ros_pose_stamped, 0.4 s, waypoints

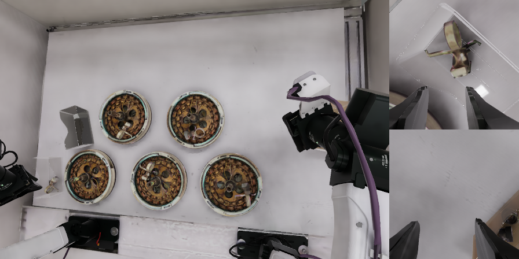R 352 -350 145, 47 30 -83, 52 -85 -1, 45. L 159 463 104, -49 28 -82, 65 75 -13, 30. Camera 292 -197 698, 9 19 -98, 2 -98 -19
right_pose: {position: {x: 0.3518, y: -0.3503, z: 0.1445}, orientation: {x: -0.921, y: -0.259, z: -0.277, w: 0.085}}
right_gripper: {position: 0.0453}
left_pose: {position: {x: 0.1592, y: 0.4633, z: 0.1041}, orientation: {x: -0.353, y: -0.888, z: -0.041, w: 0.294}}
left_gripper: {position: 0.0295}

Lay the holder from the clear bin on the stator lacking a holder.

right_pose: {position: {x: 0.3525, y: -0.3505, z: 0.1453}, orientation: {x: -0.921, y: -0.261, z: -0.278, w: 0.087}}
right_gripper: {position: 0.0462}
left_pose: {position: {x: 0.1545, y: 0.4608, z: 0.1059}, orientation: {x: -0.355, y: -0.884, z: -0.034, w: 0.301}}
left_gripper: {position: 0.0289}
